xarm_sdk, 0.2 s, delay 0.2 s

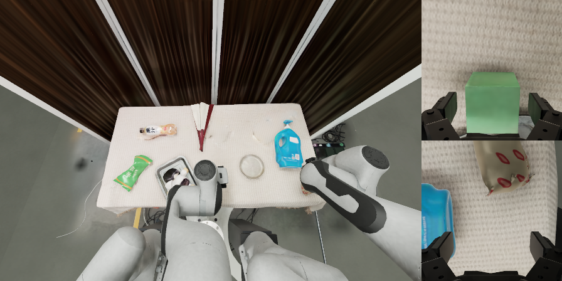R 309 -458 138, 0 -1 -100, -100 4 0, 76. L 285 -7 45, 1 -1 -100, -99 -13 0, 72. Camera 182 -19 861, 38 0 -92, 2 -100 1
right.set_servo_cartesian([308.6, -458.2, 138.4, -179.9, -0.3, -92.5])
right.set_gripper_position(758)
left.set_servo_cartesian([285.5, -6.8, 45.5, -179.7, -0.8, -82.5])
left.set_gripper_position(719)

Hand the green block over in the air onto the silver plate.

left.set_servo_cartesian([284.7, -2.3, 44.0, -179.7, -0.3, -82.4])
